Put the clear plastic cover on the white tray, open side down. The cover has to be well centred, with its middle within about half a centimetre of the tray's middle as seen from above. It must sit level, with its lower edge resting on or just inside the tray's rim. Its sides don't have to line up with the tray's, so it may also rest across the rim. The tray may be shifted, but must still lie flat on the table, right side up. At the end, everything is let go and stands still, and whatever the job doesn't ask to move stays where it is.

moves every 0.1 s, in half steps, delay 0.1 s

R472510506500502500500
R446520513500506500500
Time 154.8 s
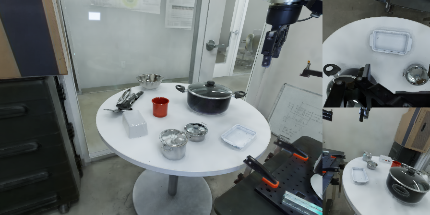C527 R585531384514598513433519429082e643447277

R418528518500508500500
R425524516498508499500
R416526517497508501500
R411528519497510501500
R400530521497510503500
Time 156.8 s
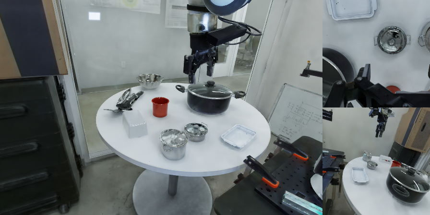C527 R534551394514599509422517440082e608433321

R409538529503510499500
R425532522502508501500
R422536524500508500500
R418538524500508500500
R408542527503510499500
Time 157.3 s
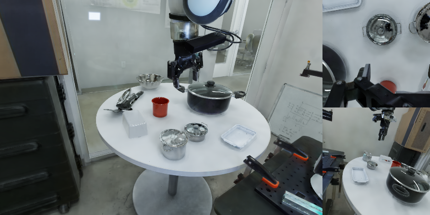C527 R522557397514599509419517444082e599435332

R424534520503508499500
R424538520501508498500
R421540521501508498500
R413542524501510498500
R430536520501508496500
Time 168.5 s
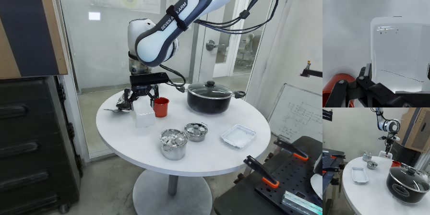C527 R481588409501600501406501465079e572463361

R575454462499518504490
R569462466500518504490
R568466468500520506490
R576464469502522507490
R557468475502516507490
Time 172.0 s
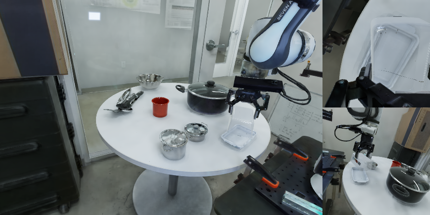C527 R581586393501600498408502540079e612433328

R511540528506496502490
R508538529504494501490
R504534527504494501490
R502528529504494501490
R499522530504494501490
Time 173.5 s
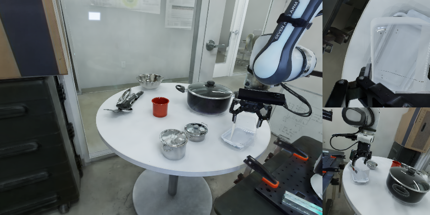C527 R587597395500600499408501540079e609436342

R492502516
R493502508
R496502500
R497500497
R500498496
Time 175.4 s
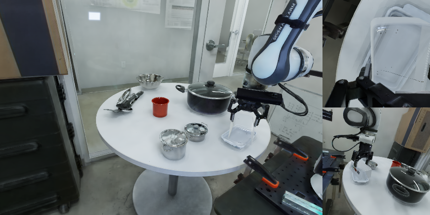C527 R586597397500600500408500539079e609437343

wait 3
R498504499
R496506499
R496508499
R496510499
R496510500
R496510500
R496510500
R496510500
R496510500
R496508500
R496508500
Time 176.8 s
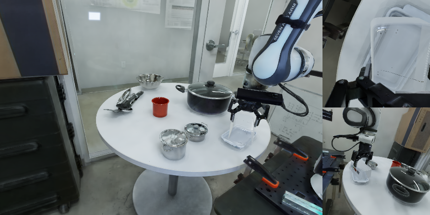C527 R586597397500600500408499539079e609437343

R497506501
R497502503
R499500504
R498498506
R500498506
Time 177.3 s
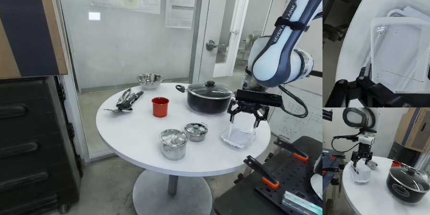C527 R585598396500600500408500539079e608437344

R500498504
hold
hold
hold
hold
R501500498498498499514
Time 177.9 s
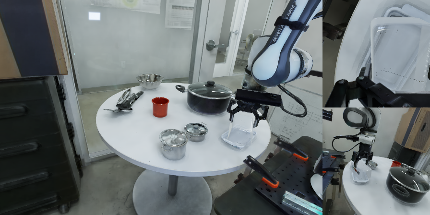C527 R585598397499600501408499539079e608437344

hold
hold
hold
hold
hold
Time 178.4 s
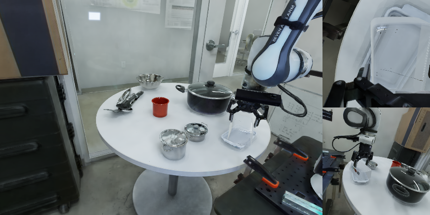C527 R585598397500600500408500539083e608437344

hold
hold
hold
hold
hold
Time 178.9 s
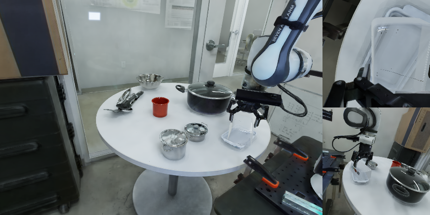C527 R585598397500600500408500538083e609437344

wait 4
R510452497505502498500
R517404494510502497500
R513366505512502496500
R506344511512502496500
R502378501510502497500
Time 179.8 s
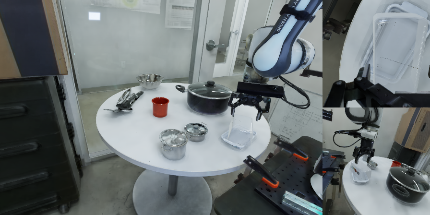C527 R586589399502600501408501539083e611434335

R499422491507500498500
R501464485
R502492484
R501502485
R501502487
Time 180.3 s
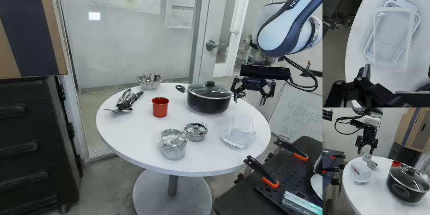C527 R586576400503600504408501538083e616432318

R499500491
R499498497
R498496499
R499496502
hold
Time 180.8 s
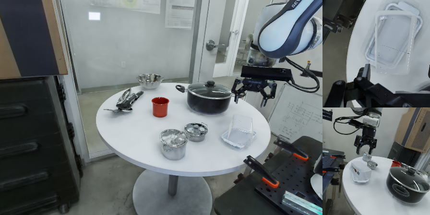C527 R586576398503600504408502538083e616432317

hold
hold
hold
hold
hold
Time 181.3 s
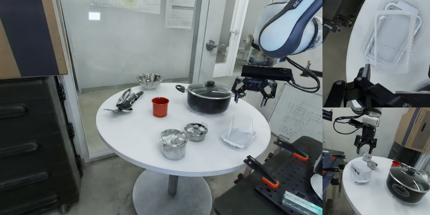C527 R586576398503600505408501538082e617432316

hold
hold
hold
hold
hold
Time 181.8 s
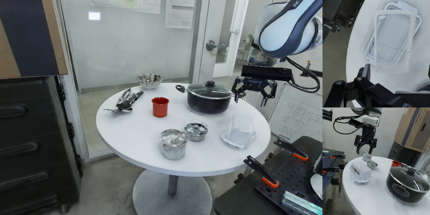C527 R586576398503600505408501539082e617432316

hold
hold
hold
hold
hold
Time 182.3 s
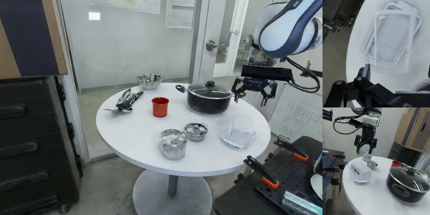C527 R586576398503600505408501539082e617432316

hold
hold
hold
hold
hold
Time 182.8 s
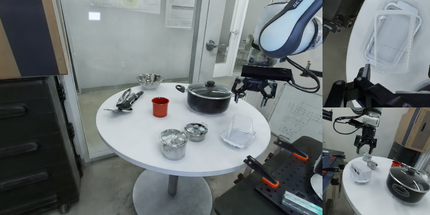C527 R586576398503600505408501539082e617432316

done
